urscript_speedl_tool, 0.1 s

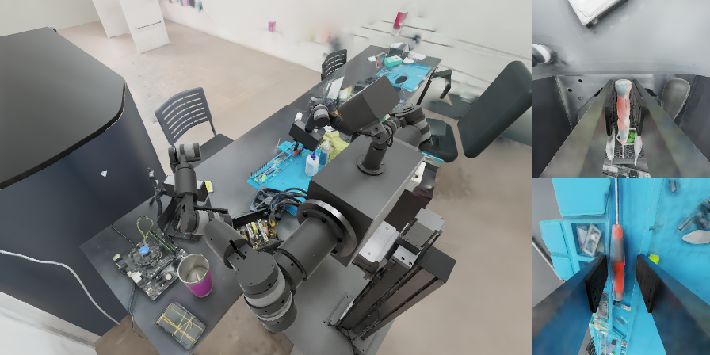R 170 885 1010, -20 97 16, 76 26 -60, 29. L -317 884 650, 0 100 3, 98 0 -20, 15. Camera 905, 0 73 68, 100 0 0

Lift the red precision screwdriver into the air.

speedl(in_tool([-0.004, -0.001, 0.000, 0.00, 0.00, 0.00]), a=5) # right
rq_move(172) # right
speedl(in_tool([0.002, -0.005, -0.001, 0.00, 0.00, 0.00]), a=5) # left
rq_move(255) # left
